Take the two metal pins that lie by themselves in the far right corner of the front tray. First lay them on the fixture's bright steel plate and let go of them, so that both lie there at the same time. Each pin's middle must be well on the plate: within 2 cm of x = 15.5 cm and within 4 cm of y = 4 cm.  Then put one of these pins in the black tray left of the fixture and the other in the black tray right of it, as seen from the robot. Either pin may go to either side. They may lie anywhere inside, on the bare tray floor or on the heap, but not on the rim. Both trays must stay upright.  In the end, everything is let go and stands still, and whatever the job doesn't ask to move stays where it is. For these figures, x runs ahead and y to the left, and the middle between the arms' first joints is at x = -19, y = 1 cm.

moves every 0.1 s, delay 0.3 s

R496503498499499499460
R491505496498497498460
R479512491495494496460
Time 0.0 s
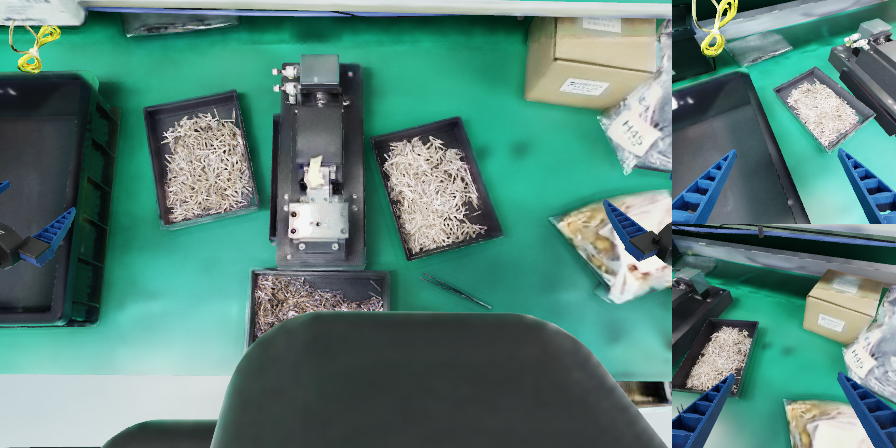C574 R600660307469556577593500537101e596639196 L394665305530560574593500463101e398638196

R471518488494491494460
R461523484492488492460e506489490
R456526481490486491467e510487492
R453528478489485490483
R453528478490485490494
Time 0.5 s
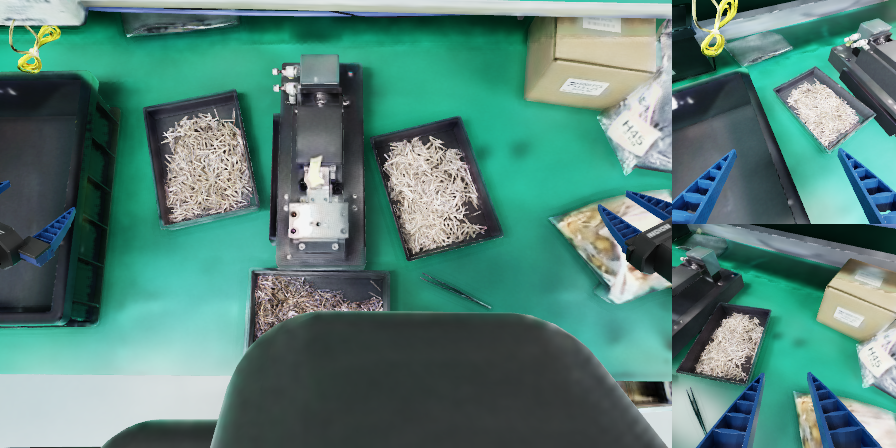C574 R592665304466563570589497546033e596638195 L394665305530560574593500463101e398638196

R452527479490485490500
R452527480490485491500e516491514
R452525481491484491500e519490522
R453526479490484490500
R452526479490484490500
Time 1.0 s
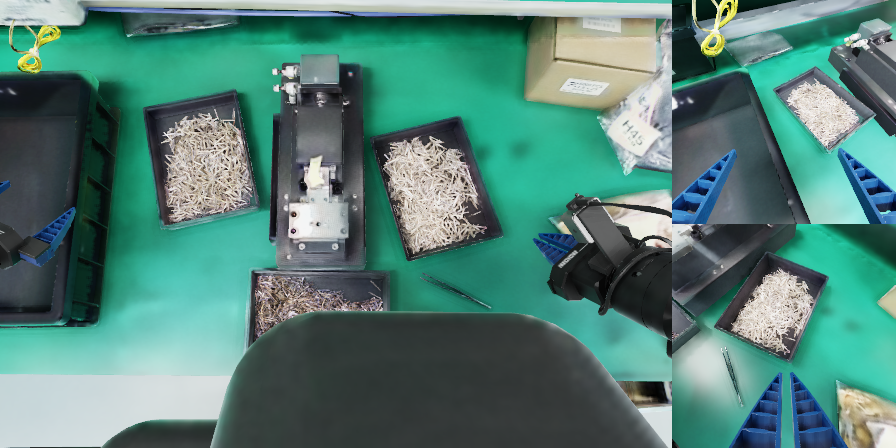C574 R572678294465579550576492565007e599635195 L394665305530560574593500463101e398638196

R451525481491484491500e504506546
R451524482491485491500e499508552
R454524481491484490500
R457521484492486492500
R462518487493488494500e489501554
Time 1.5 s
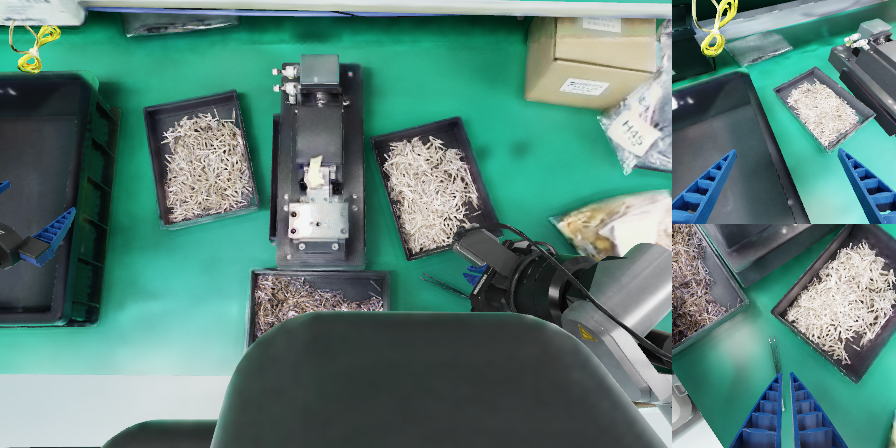C574 R547693282471593524554495584007e604635213 L394665305530560574593500463101e398638196

R475512492496491495500
R486508496498494496500
R493504498499497498500
R498501500e501496507
hold
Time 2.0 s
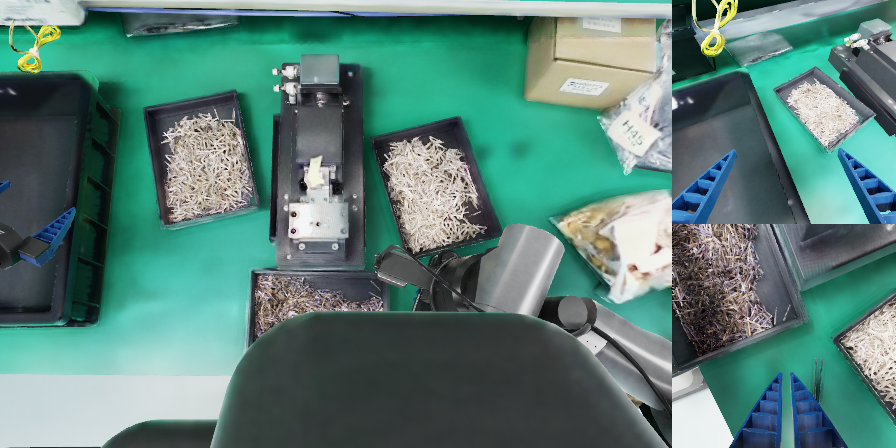C574 R531702275479597509537500593007e598639235 L394665305530560574593500463101e398638196

hold
hold
hold
R494501500499501499500
R489502502499502497500
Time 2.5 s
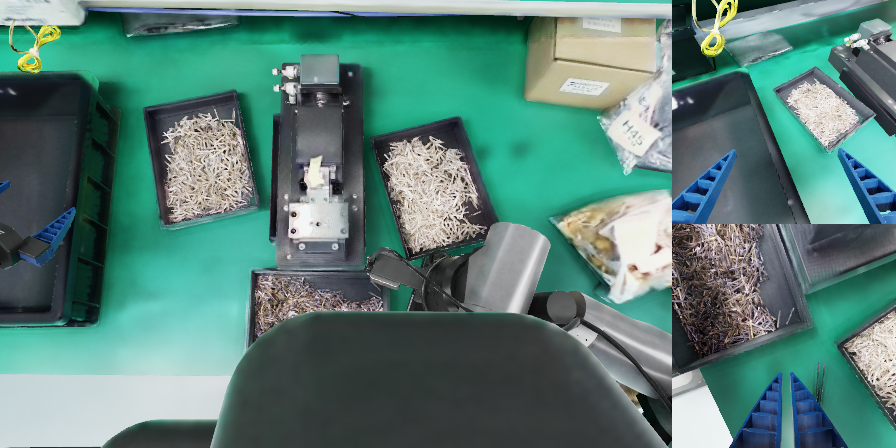C574 R529703275481598507534500594007e597638240 L394665305530560574593500463101e398638196

R476502506498502494500e481484556
R466503509497503491500
R469506513498501491500
R476511511499501493500
R487519506499502495500
R493524502498501496500e482497513
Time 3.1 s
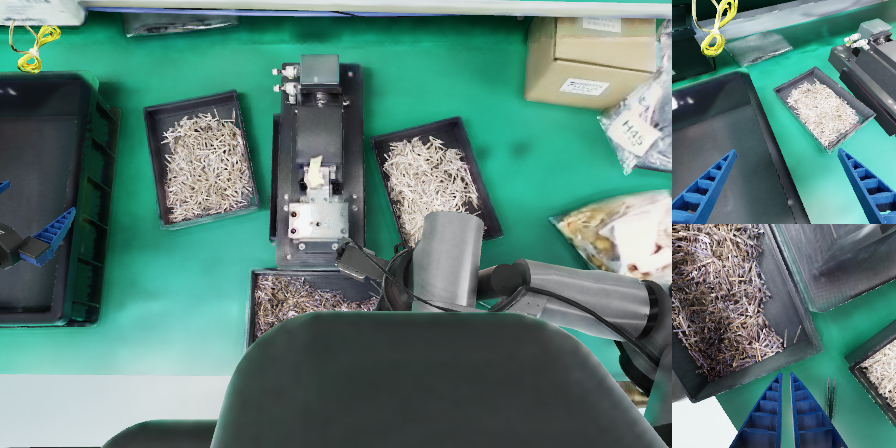C574 R519705276490599503541501591007e588634258 L394665305530560574593500463101e398638196

R498521500499501497500e489493512
R501515502
R500508501
R500503500e497497504
Re498497504
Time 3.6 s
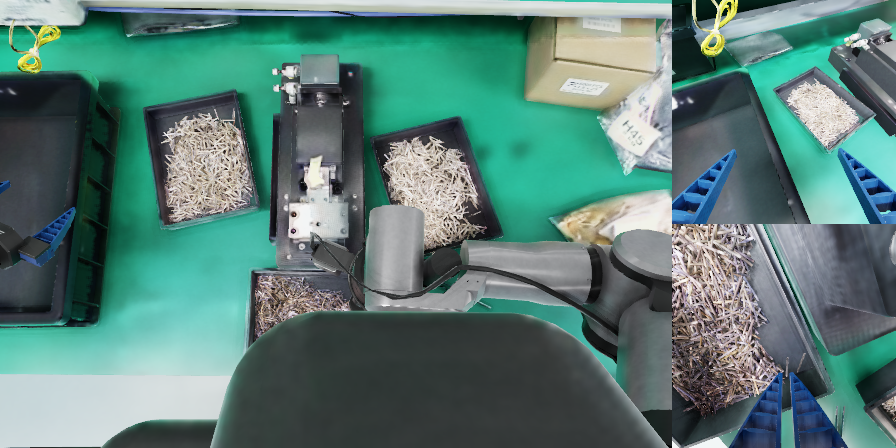C574 R514714278498600501543500590007e577632267 L394665305530560574593500463101e398638196

hold
hold
hold
R500504501499499499500
R500507501
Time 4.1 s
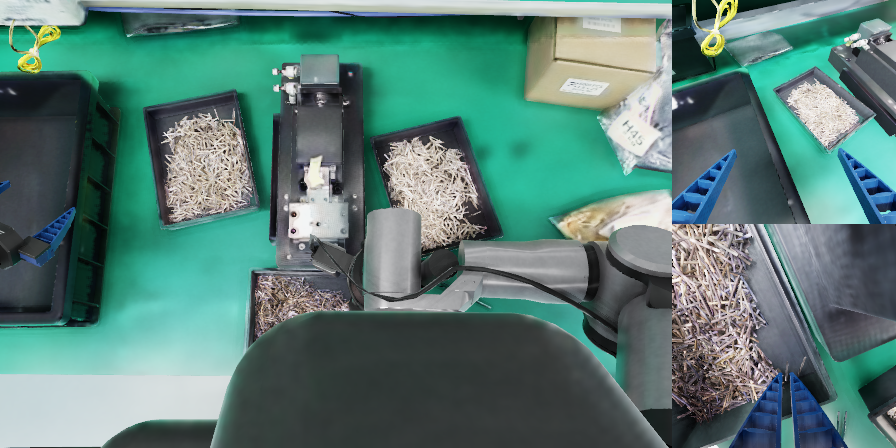C574 R514716278498600501543500590007e576631268 L394665305530560574593500463101e398638196

R499509500
R499509499e497490510
R499508498e497487512
R502505502
R502503502
R501502500
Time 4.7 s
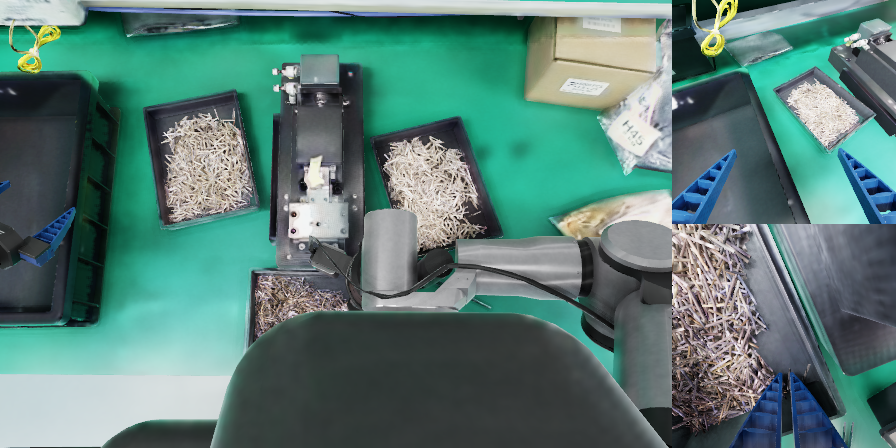C574 R513719278498600500543501590007e575630270 L394665305530560574593500463101e398638196

R501502500500500500493e499492506
R502502500500500500493e499492506
R502502499
R502502498
R502502498
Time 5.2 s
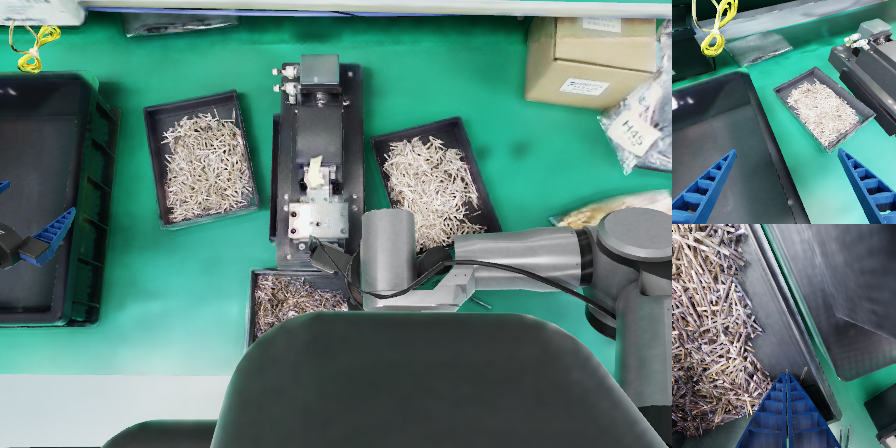C574 R513720279498600501542500591000e574627272 L394665305530560574593500463101e398638196

R502502498
R503495498
R503488498
R501469500
R498453502e504468516
R492446513501495501500e497459522
R489447524502490500500
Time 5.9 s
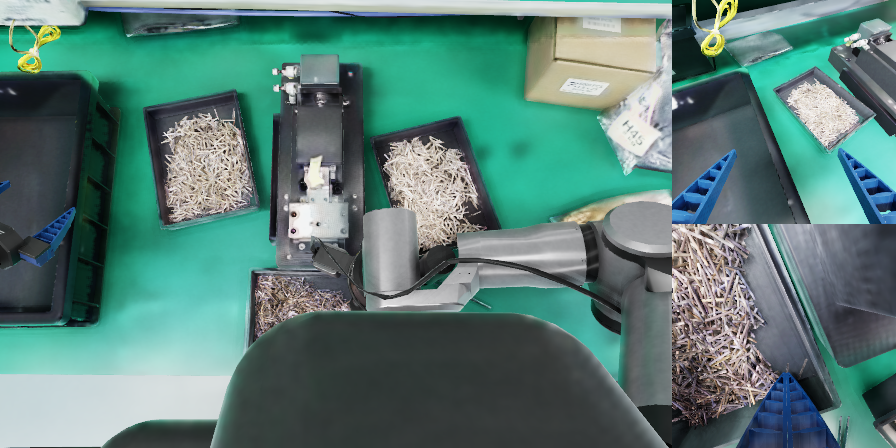C574 R515716278499600500542501591000e575624274 L394665305530560574593500463101e398638196

R483450533502488500500
R479453535502487500500
R471468541502485500500e468466517
R464481544501482500500e459471515
R469493541501483499500
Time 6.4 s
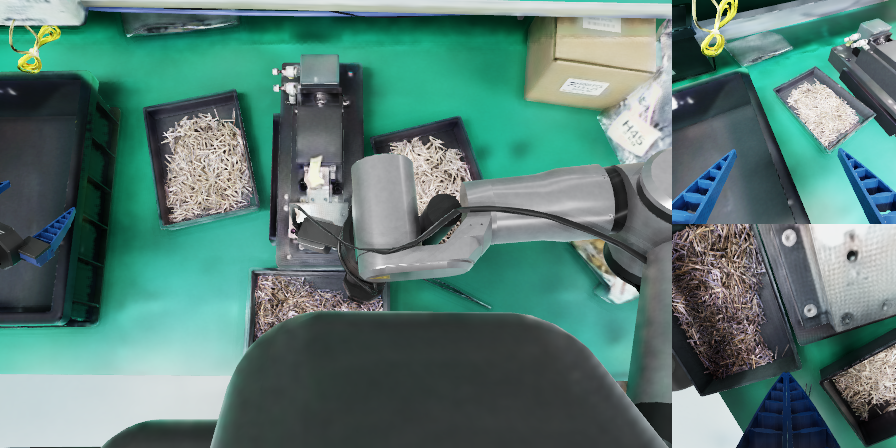C574 R510692286499600499529501596000e572608282 L394665305530560574593500463101e398638196

R473499533501487499500
R484507518500493499500
R492510507e487493502
R498508501e495491501
R501502502
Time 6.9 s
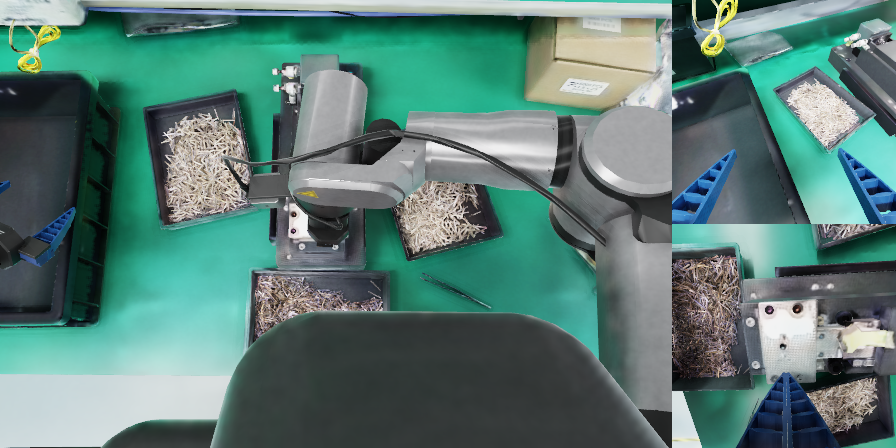C574 R496685304500600500502500600000e556600287 L394665305530560574593500463101e398638196

hold
hold
hold
R500495497500500501514
R502491496500501501509
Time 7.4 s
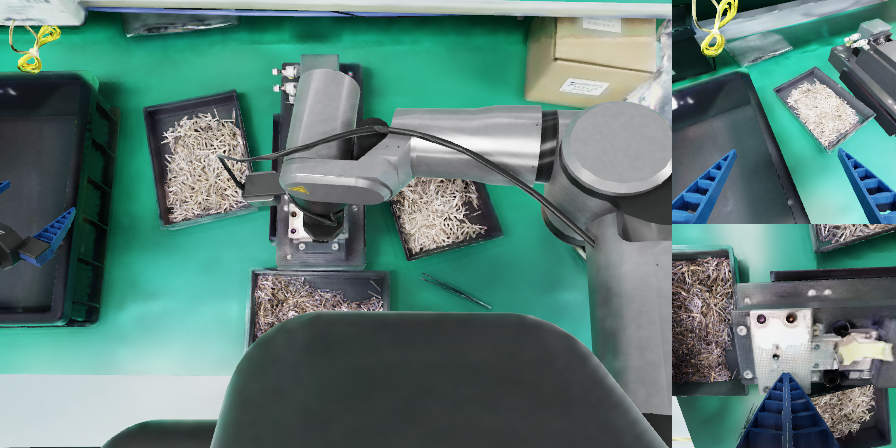C574 R495688305500600500501500600000e553598287 L394665305530560574593500463101e398638196

R513492486500506500505
R522495474500512500500e525484499
R528501467500513500500e529485498
R530504467501513500500
R525516470501513500500
R521526471499513501500
